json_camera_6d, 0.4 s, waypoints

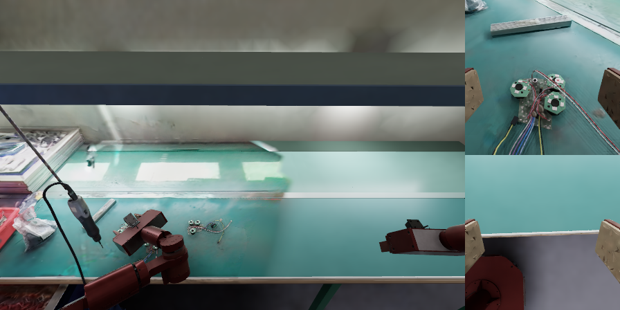R 422 231 554, 1 46 89, 100 3 -2, 74. L -360 240 759, -73 5 68, 57 -50 65, 74. Base. Camera 708, 0 -79 -61
{"right": {"position": [0.422, 0.231, 0.554], "rotation": [0.033, -0.886, 0.463, 0.999, 0.026, -0.022], "gripper": 0.074}, "left": {"position": [-0.360, 0.240, 0.759], "rotation": [-0.377, -0.862, -0.338, 0.569, -0.504, 0.650], "gripper": 0.074}, "base": [0.000, 0.000, 0.000]}

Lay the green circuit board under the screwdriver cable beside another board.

{"right": {"position": [0.422, 0.231, 0.555], "rotation": [0.033, -0.885, 0.464, 0.999, 0.026, -0.021], "gripper": 0.074}, "left": {"position": [-0.388, 0.260, 0.789], "rotation": [-0.377, -0.862, -0.338, 0.562, -0.503, 0.656], "gripper": 0.074}, "base": [0.000, 0.000, 0.001]}
